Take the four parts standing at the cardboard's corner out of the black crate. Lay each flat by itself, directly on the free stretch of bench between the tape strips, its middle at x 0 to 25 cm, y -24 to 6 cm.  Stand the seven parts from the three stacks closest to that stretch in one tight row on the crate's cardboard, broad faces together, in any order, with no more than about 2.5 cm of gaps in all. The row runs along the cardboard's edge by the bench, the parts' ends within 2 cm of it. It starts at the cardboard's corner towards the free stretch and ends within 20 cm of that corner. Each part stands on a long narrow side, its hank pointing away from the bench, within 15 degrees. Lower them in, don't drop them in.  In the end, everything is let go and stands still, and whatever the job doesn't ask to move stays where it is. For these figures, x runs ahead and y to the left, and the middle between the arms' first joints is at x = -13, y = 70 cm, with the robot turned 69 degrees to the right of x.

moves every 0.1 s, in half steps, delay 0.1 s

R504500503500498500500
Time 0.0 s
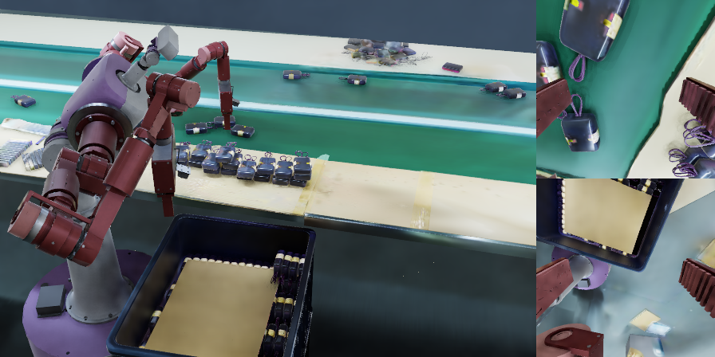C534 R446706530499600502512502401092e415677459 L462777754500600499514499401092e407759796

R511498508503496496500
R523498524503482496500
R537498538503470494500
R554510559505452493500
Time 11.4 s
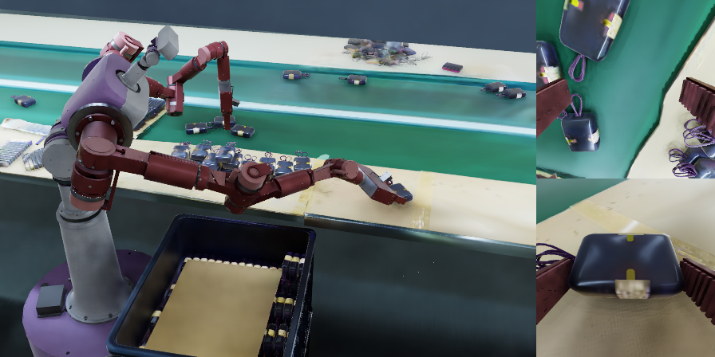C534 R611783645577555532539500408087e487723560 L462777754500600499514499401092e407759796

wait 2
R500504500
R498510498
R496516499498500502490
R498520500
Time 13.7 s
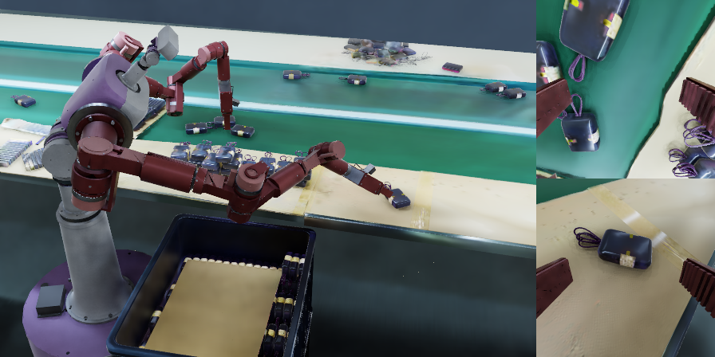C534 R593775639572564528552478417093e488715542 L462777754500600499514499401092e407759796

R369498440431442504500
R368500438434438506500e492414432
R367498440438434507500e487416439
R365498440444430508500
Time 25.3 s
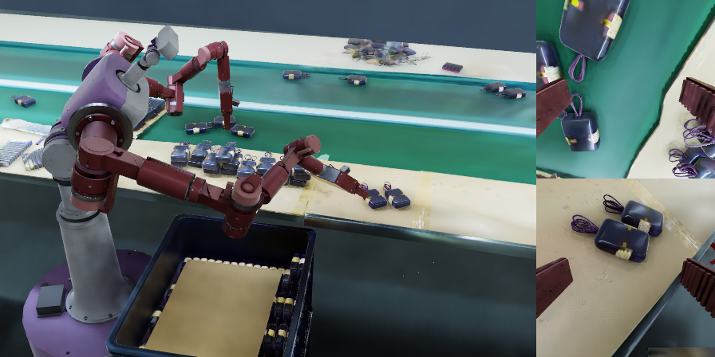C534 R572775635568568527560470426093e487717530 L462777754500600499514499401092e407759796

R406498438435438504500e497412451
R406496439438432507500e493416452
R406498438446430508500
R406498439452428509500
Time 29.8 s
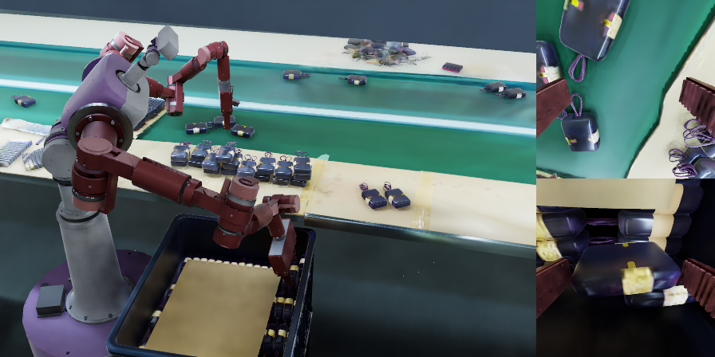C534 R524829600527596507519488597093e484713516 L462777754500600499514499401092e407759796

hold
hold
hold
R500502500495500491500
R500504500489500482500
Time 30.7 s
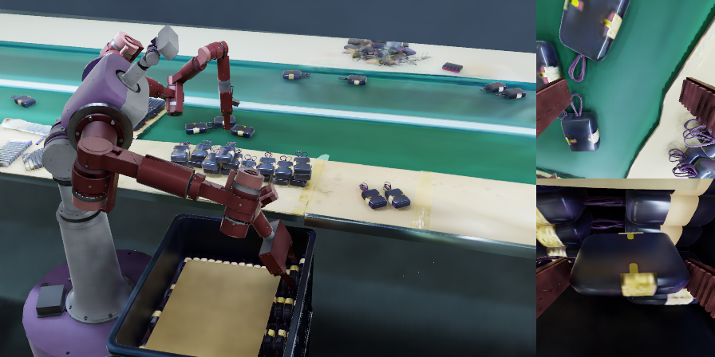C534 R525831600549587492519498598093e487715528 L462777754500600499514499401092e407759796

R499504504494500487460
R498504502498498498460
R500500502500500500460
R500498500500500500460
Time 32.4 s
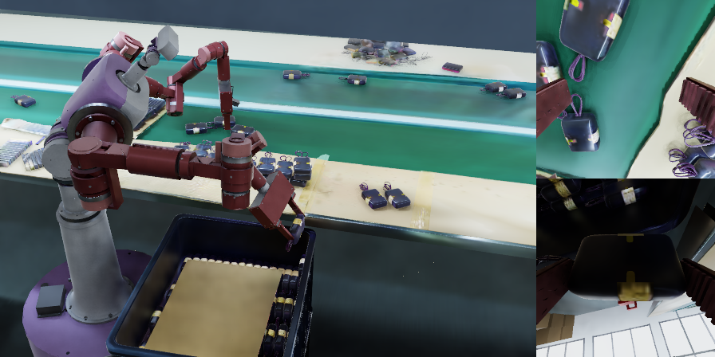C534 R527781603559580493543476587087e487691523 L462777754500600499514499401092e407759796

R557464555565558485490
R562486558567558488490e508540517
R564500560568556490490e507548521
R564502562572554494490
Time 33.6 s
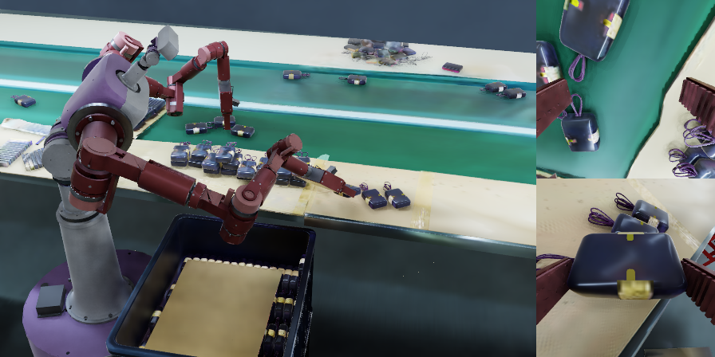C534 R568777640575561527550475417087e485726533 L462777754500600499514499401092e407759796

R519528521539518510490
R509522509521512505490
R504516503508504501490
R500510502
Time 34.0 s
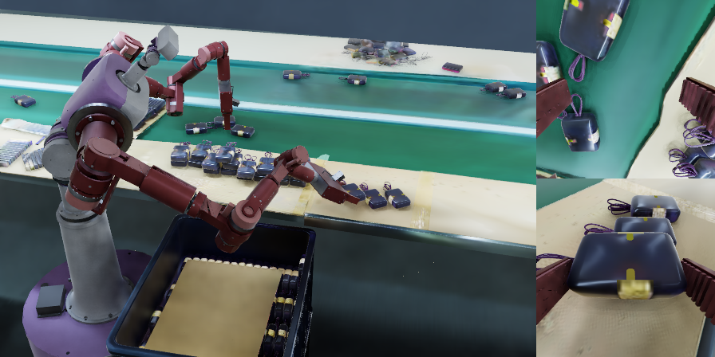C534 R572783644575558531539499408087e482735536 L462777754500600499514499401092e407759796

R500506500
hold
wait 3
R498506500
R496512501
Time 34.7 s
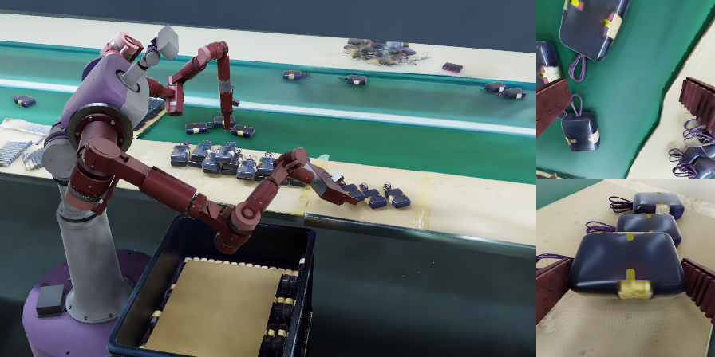C534 R572784645575557532539500408087e482737536 L462777754500600499514499401092e407759796

R496518499
R498520500502500502490
R498516500
R500512500
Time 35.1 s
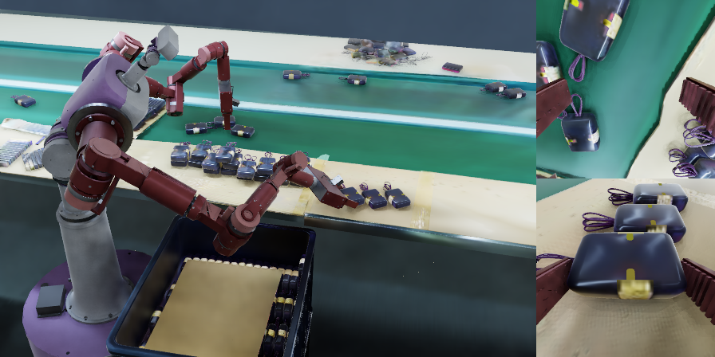C534 R571787645575557532539501408087e481738535 L462777754500600499514499401092e407759796

R500506500500500500514
R500502500500500500506
hold
hold
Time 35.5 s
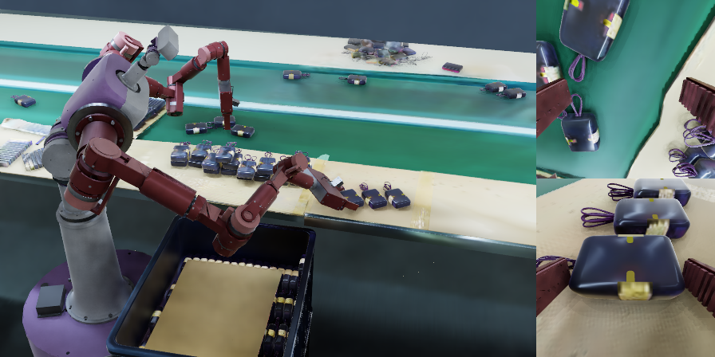C534 R571788645575558533539501408094e481739536 L462777754500600499514499401092e407759796

hold
hold
R496488497
R495476495
R491460493
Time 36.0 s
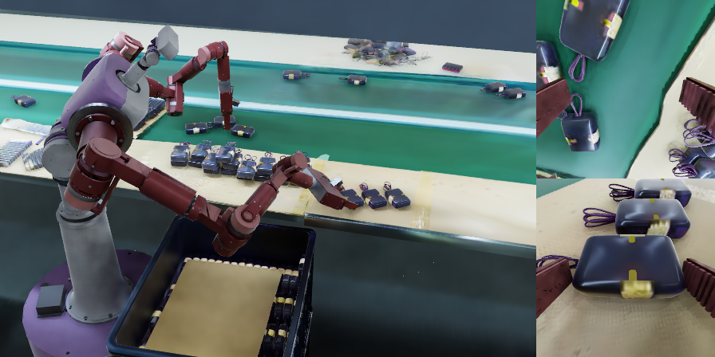C534 R570787645575558533539501408093e481738535 L462777754500600499514499401092e407759796

R487448490
R478450485490494499500
R471456476480490499500
R463470462464478499500
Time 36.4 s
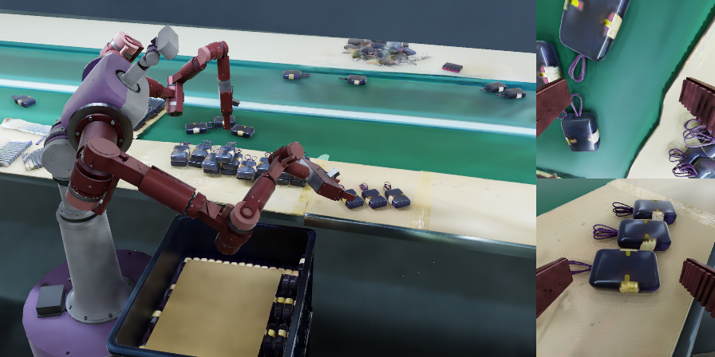C534 R567777642574559532542496409093e483732531 L462777754500600499514499401092e407759796

R455480451448464496500
R448490442437454499500e511408455
R445496437431444500500e508402461
R445496435433438500500
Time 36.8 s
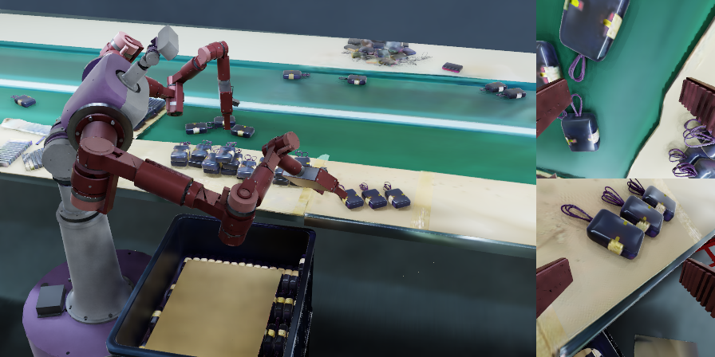C534 R556774631566571526567461436093e485717523 L462777754500600499514499401092e407759796

R445498435437436503500
R445498437443434504500
R444498439449430505500
R444498439455428505500
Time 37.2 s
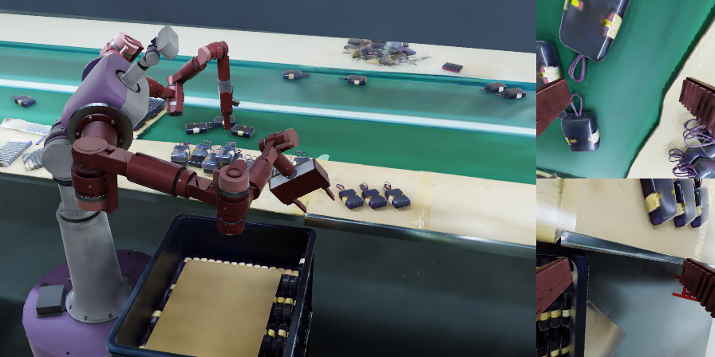C534 R543774618552583521585447502093e484701514 L462777754500600499514499401092e407759796

R444498439459426506500
R453506449465424505500
R462514458471424506500e479474463
R476546474477428503500e487496478
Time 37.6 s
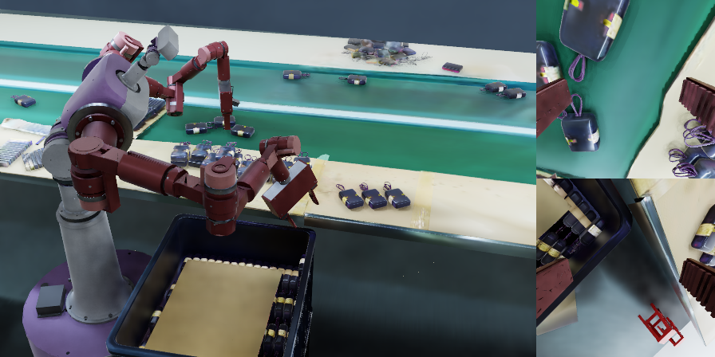C534 R531776606536591521565460565093e479694504 L462777754500600499514499401092e407759796

R488574488484432502500
R494596497488446502500
R499606504494462501500
R503604507498478500500
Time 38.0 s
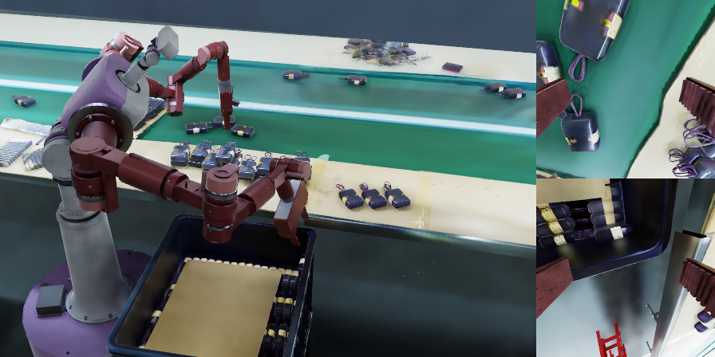C534 R530791604525594524528469591093e478698503 L462777754500600499514499401092e407759796

R507596507498492500500
R509586509
R506578511
R505564509
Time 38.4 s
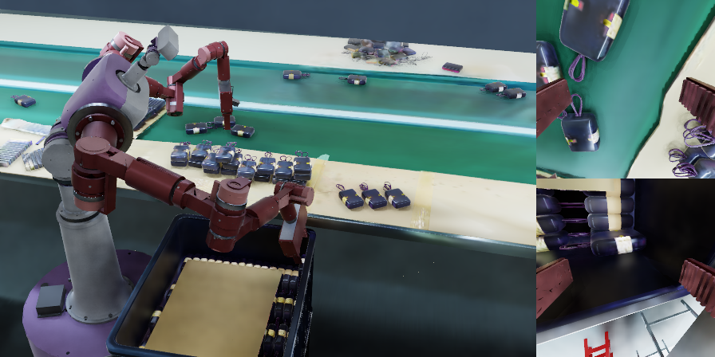C534 R531811605523594525521470593093e480708507 L462777754500600499514499401092e407759796

R503554505
R502544502
R498536502
R498522502
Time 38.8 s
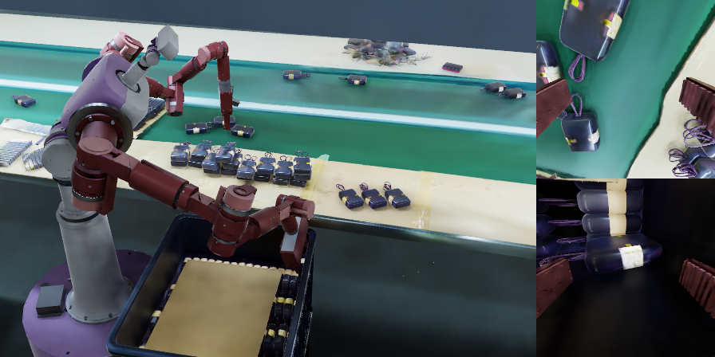C534 R532822606523594525521470593093e481714510 L462777754500600499514499401092e407759796

R498514500
R500506500
hold
hold
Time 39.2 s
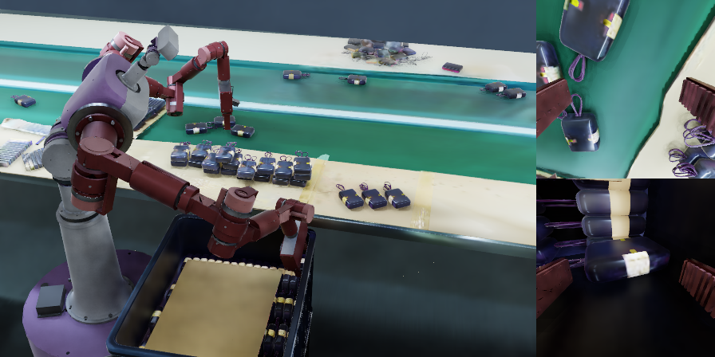C534 R532824606523594525521470593093e481716511 L462777754500600499514499401092e407759796

hold
R500504502
R499508504
R501516504
R503522507
R501524506
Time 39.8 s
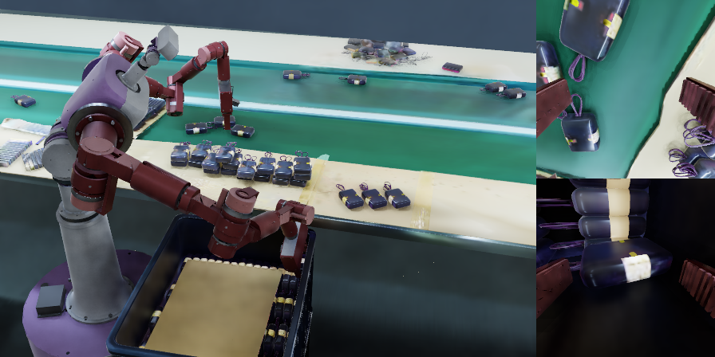C534 R532827607523594525521470593093e481717512 L462777754500600499514499401092e407759796

R499524506
R498518500
R499512494
R499504482
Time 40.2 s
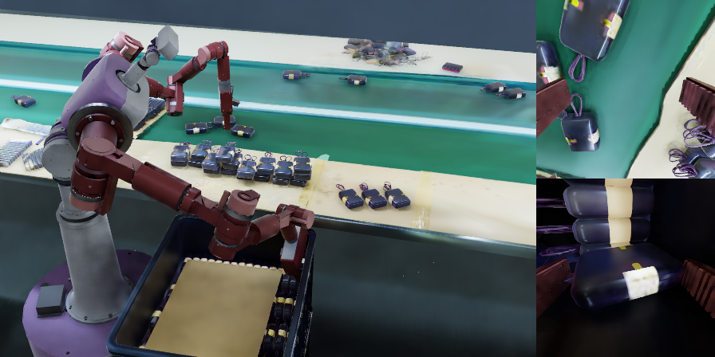C534 R532831608523594525521470593093e481720513 L462777754500600499514499401092e407759796

R496498473
R495496469494500501500
R493496465490498502500
R494494471486498500500
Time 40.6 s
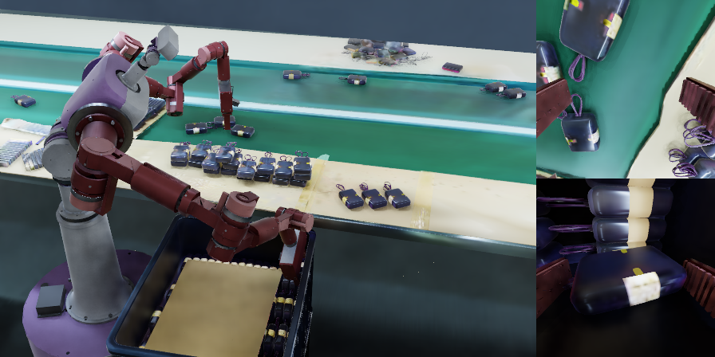C534 R531831603522595523520473594093e481719511 L462777754500600499514499401092e407759796

R496494475482500497500
R498492488483498493500
R500490498483498491500
R501492504487498492500
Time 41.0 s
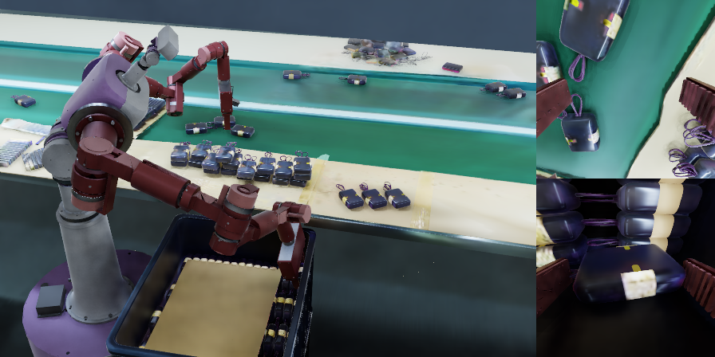C534 R530830598525596511520484597093e482715514 L462777754500600499514499401092e407759796

R503494509491498493500
R501498504
hold
hold
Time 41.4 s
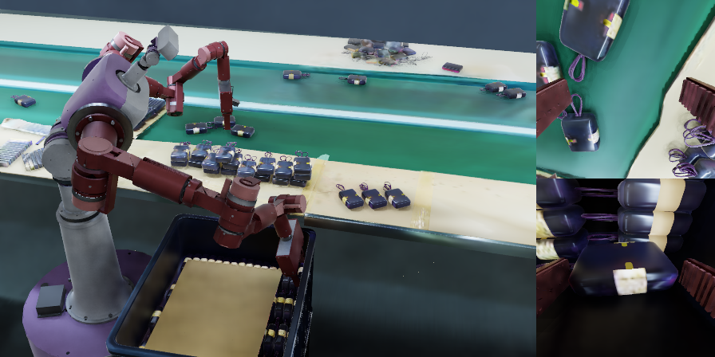C534 R531829599529596505518489598093e484714518 L462777754500600499514499401092e407759796

hold
R500502498495502491500
R502504498489502482500
R500510502482500473500
R498514502479500465500
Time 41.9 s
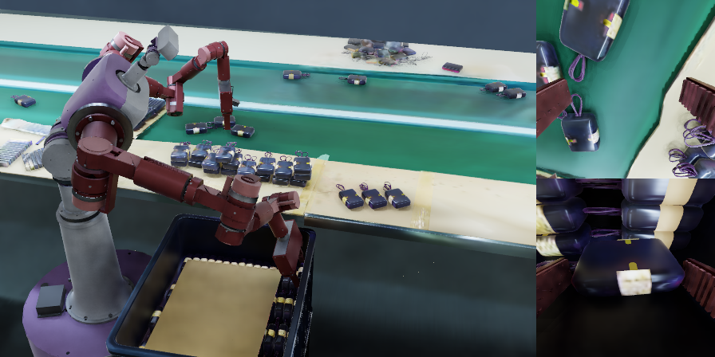C534 R531830598538592499519493598093e485715521 L462777754500600499514499401092e407759796

R497510504484498471500
R497506504487500478500
R498504502494500489460
R497504504498498498460
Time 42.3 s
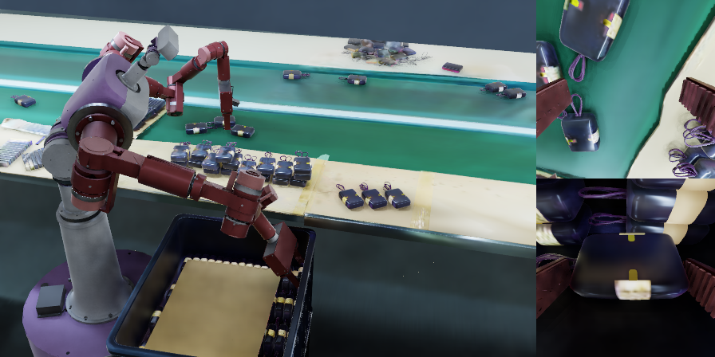C534 R531831598556582489519501598090e487718530 L462777754500600499514499401092e407759796

R500502500500500500460
R500500500500500500460
R500500500500500500460
hold
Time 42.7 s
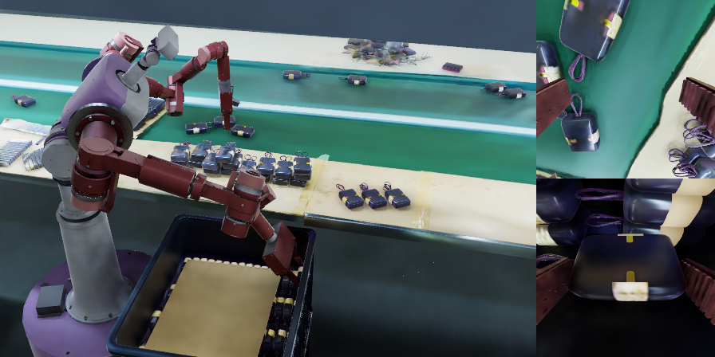C534 R531831599556582489518501598087e487718531 L462777754500600499514499401092e408759796

R500486500 L500486500
R502472500 L500470498
R504432503 L505450495e529452524
R506394503 L507436493e538434532
R506378501502502498490 L523432479500502498500
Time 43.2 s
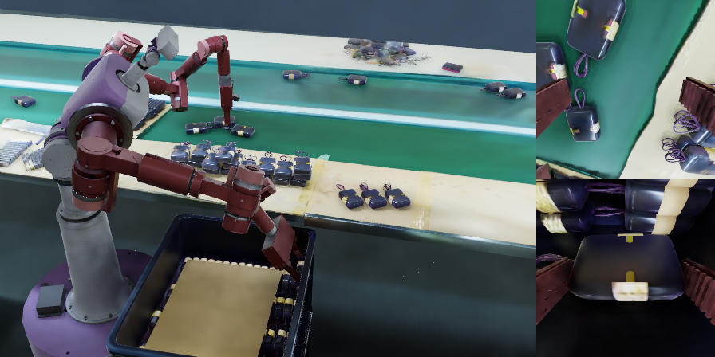C534 R531822599556582489518501598087e487712529 L462769753500600499514499401092e413753797

R504374499504506499490 L537438457501502496500
R506372501513516494490e495418477 L559462428499504494500e574444479
R507370505524526489490e492424474 L581484407499506494500e573440474
R511376518536540487490 L590494398501506494500
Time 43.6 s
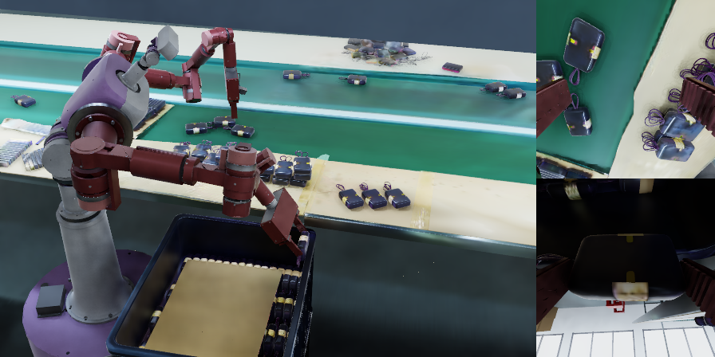C534 R532795599557582490527493596087e487697524 L472759742503600499512499401092e427743794

R518382527549550485490 L594496387499506492500
R524424544557554484490 L594498387499506492500e575454430
R527464552563560483490 L591498388501506494500e569450429
R526488556567558488490 L586496396501506494500
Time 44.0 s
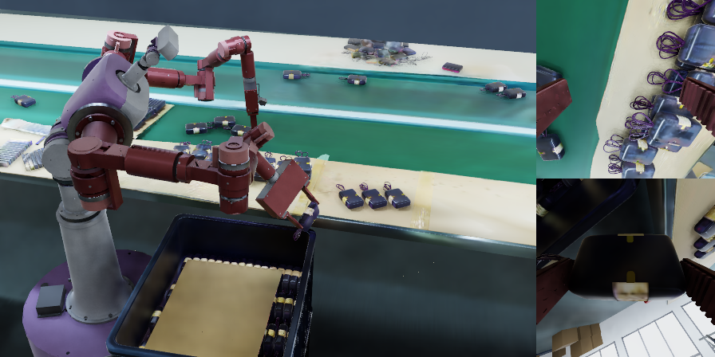C534 R536774606564577497559454567087e486693521 L493759718508600498508498400092e443734780

R530498559570556490490 L579498401501506494500
R530502559572556493490e504550515 L572498410501506494500
R530502559572552494490e502550516 L567496415501506494500
R530502559575550499490 L560496424501504494500
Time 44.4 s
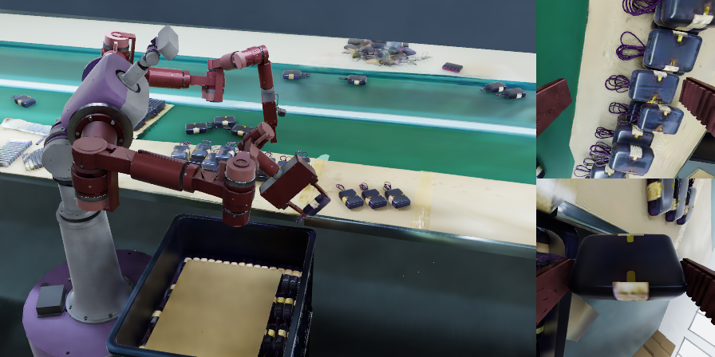C534 R542773619570571507571430502087e487705524 L510759698512599499504498400092e454726763

R530502559577550501490 L555498431
R530512559578548506490 L547500440501502496500
R528524559579546510490 L542500446501504496500
R525530550573542511490e484574514 L537508453
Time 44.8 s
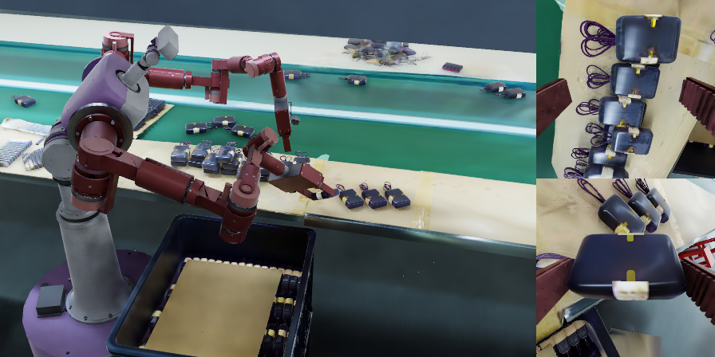C534 R549775632574564521560451437087e485720526 L521759684515599499502498400092e459721750

R522534546569536512490e480568511 L532516460502502498500
R515530533553526510490 L525520469
R509526520539520510490 L518518476500502498500
R505522509523512507490 L511518483
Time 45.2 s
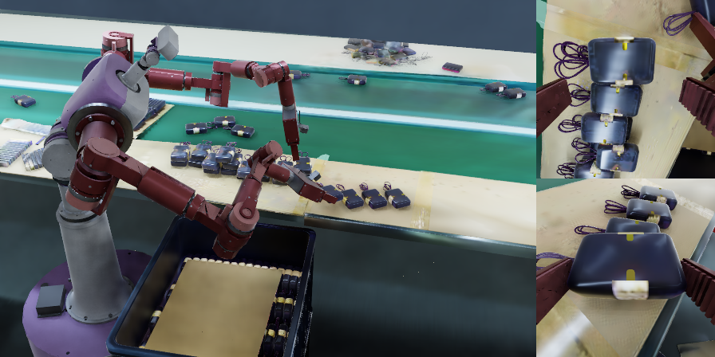C534 R553781641575558530542492410087e481734528 L528762676516599499500499400092e461719741

R502518500508504501490 L505518491
R500512500 L502512498
R497506504 L501506504
L502502502
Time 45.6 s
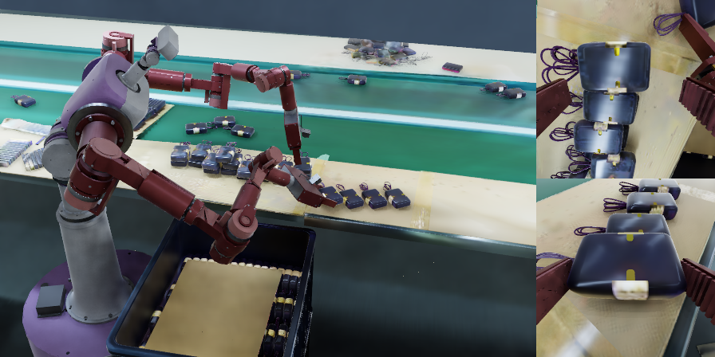C534 R553784642576557532539500408087e480738528 L529765674517599499499499400092e460720739

hold
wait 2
R498506500 L501504506
R498514500 L501508510
R498516500 L500520514
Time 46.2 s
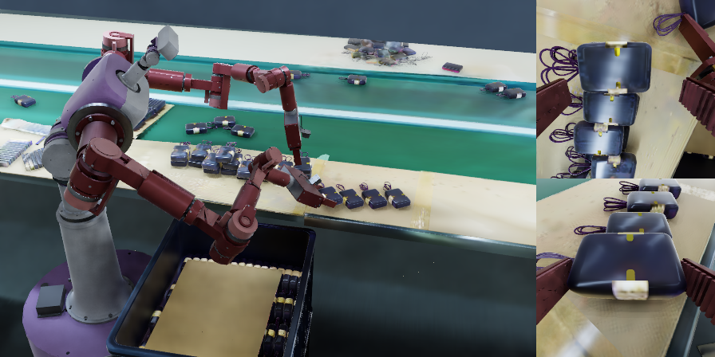C534 R553785642576557532539500408087e479739528 L529766675517599499499499400092e460720740

R498518500 L502530516500502500500
R498514500 L501534510
R500510500 L499534504
R500506500502500500514 L500534502
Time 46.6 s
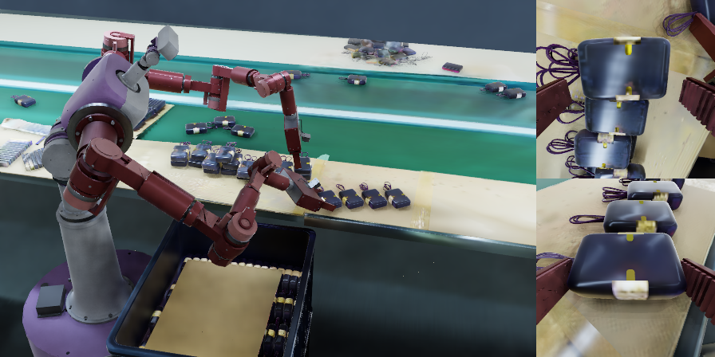C534 R553788642576557532539500408087e479740528 L529772677517599499498499400092e459724742

R500502500502500500506 L500532500
L500522500
L500512500
L500506500500500500460
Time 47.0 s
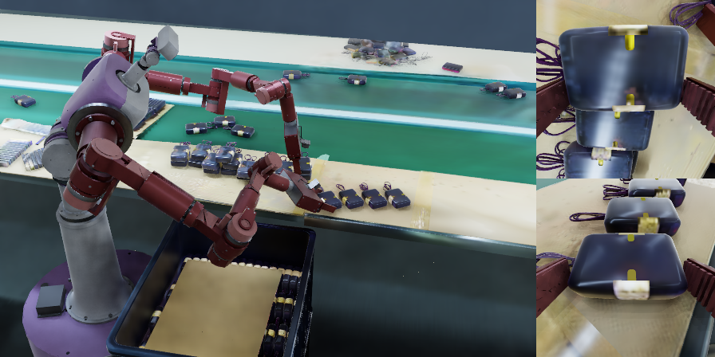C534 R553789642576557532539500408093e478741528 L529777677517599499498499400092e458727743

L500502500500500500460
L500500500500500500460
L500502500500500500460
L500500500500500500460
